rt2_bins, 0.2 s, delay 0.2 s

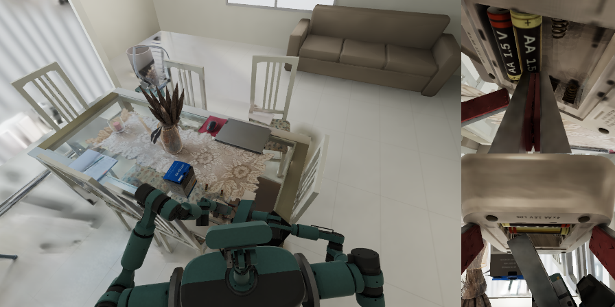R 410 19 52, 42 79 -44, -89 46 0, 71. L 436 45 59, 35 -28 -89, 48 87 -8, 0. Camera -90 20 1130, 65 -4 -76, -10 -99 -3

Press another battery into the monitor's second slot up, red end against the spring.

0 128 128 128 128 128 128 45 129 128 143 129 129 129 136
